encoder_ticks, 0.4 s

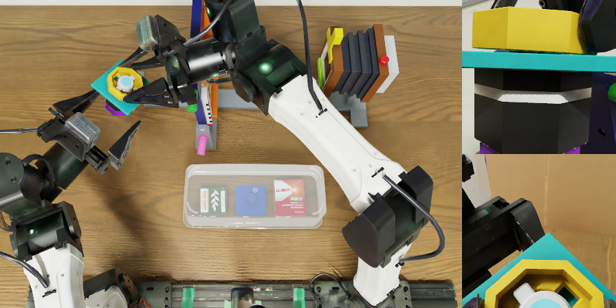R joints 38 113 111 -19 -63 -22, 317 179 374, -21 96 -16, 98 22 2, 50. L joints 23 49 33 18 62 13, 294 213 323, 79 -62 1, -60 -76 -24, 75. Camera 22 31 890, 33 -1 -94, 0 -100 1
2476,3330,3308,1837,1327,1800,50,2309,2603,2423,2254,2754,2192,75

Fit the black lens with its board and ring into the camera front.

2476,3330,3308,1838,1327,1800,38,2260,2624,2453,2261,2687,2205,75
